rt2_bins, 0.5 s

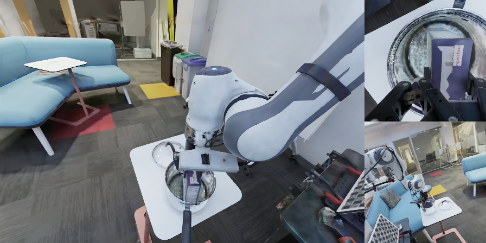R 430 415 116, -2 -1 -100, 51 86 -2, 44. Camera 222 643 537, 66 -49 -57, -53 -84 11

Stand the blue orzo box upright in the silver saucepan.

0 128 128 128 128 128 128 244
